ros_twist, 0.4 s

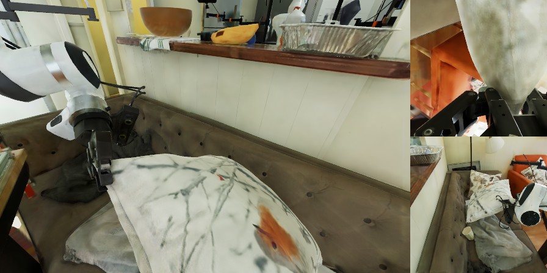R 330 -146 386, -2 -92 -39, 37 -37 85, 22. Camera 378 -449 660, 45 70 -55, 85 -52 3

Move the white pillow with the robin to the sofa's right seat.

twist: {linear: {x: 0.050, y: -0.046, z: -0.111}, angular: {x: 0.23, y: -0.30, z: -0.16}}
gripper: {position: 0.000}
